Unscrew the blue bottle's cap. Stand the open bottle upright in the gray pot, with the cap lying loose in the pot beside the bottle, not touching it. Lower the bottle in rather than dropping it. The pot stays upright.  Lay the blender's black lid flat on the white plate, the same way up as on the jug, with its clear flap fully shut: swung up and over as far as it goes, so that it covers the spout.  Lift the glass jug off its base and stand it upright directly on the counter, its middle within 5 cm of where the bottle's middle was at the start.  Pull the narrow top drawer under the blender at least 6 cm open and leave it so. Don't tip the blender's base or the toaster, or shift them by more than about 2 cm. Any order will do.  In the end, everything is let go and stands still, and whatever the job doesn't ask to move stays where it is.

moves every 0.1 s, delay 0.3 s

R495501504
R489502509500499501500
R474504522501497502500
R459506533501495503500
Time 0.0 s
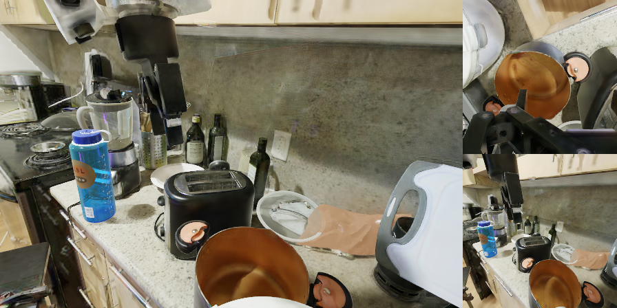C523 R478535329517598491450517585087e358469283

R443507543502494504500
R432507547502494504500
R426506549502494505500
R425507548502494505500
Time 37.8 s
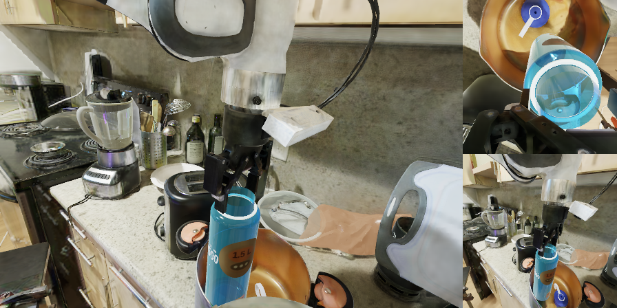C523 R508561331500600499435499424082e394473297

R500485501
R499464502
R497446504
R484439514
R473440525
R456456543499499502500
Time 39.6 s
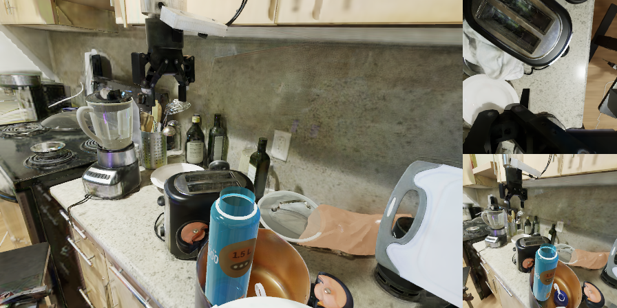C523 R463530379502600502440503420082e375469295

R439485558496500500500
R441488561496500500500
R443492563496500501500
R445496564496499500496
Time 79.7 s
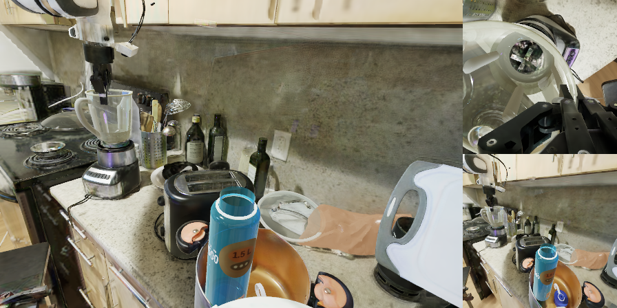C523 R400543429497600506523507403006e373470307

R515468422506501499494
R514469415507501499494
R513472414507500499494
R511477416508500499494
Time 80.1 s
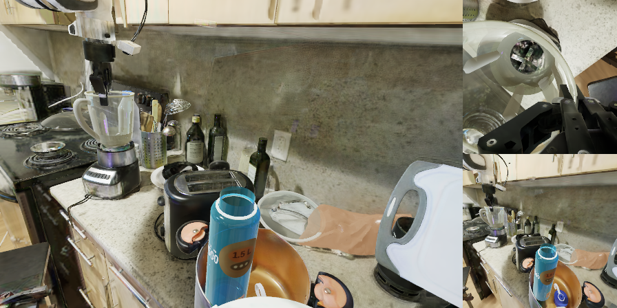C523 R406542417497600504522504403006e370469301

R507486428508500500494
R504494440508500500494
R501505456509500500494
R499513470509500499494
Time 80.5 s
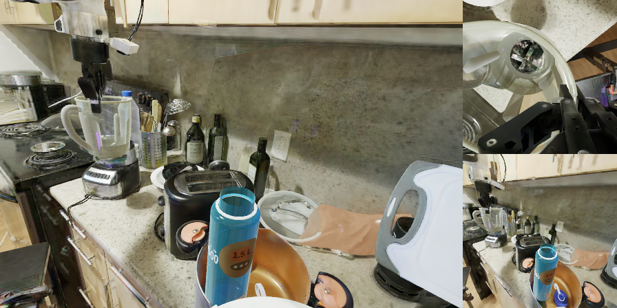C523 R413542394498600502522503402006e360469286

R499523485510500498494
R499529495511500498494
R499534501511501498494
R499536505510501498494
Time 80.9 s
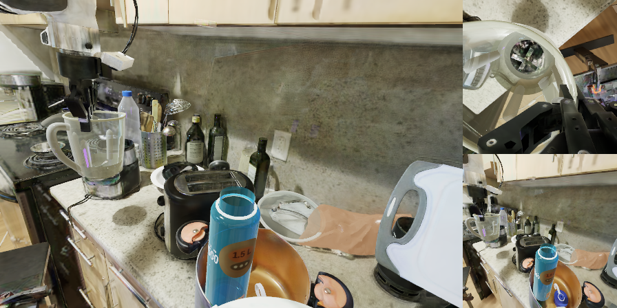C523 R414552378497600501522501402006e354470277

R500533507510501498494
R500531510509500499494
R501521512509500499494
R502513514509500499494
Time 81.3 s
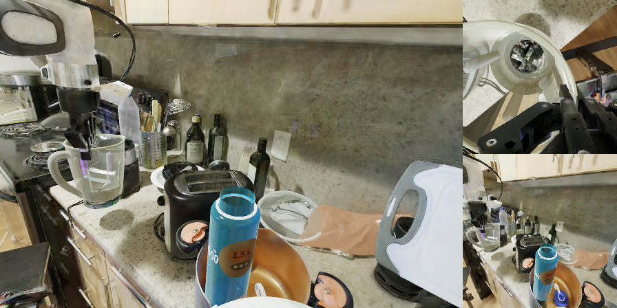C523 R414569375497600502522503402006e354470277

R503502515509501499494
R504495516509501498494
R503491516509501498494
R502494512507501499494
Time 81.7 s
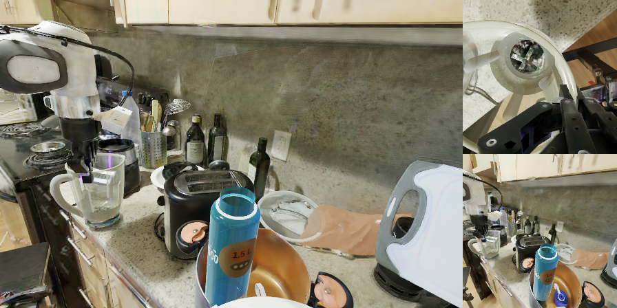C523 R413584374496600502522503403006e356469280

R501497510507501499494
R500501509506500499494
R500503508505500499494
R499504506504500500494
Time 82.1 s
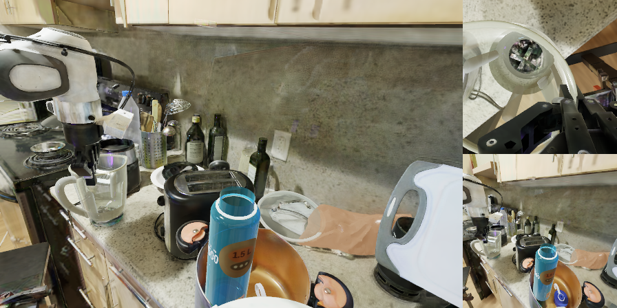C523 R414585376497600505522506403006e357469282

R498503505504501500494
R498502504504501500494
R498502504504501500494
R498502504503501500494
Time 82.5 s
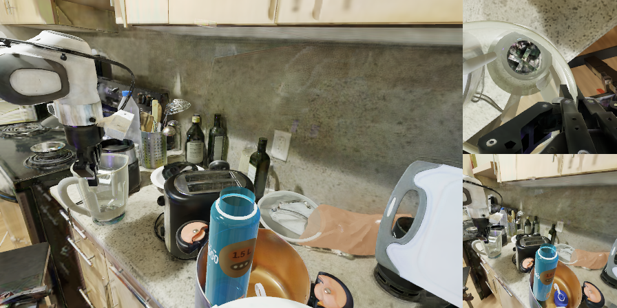C523 R415586377498600507522507403006e358469282

R497502504503501500494
R497502503503501501494
R497502502
R498502500
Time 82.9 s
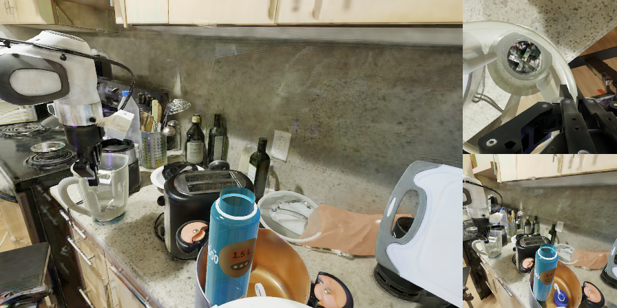C523 R415586377499600507522507403006e358469282

R498502499
R498502499
R498502499
R498502499501500500530
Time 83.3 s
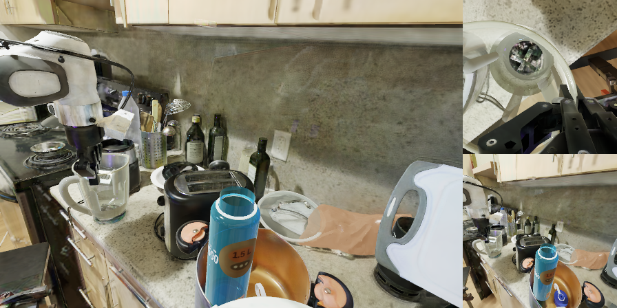C523 R415586378498600509521509403006e358469282

R498502499501500500530
R498502498501500500528
R500499498500499500519
R501497499500499500511
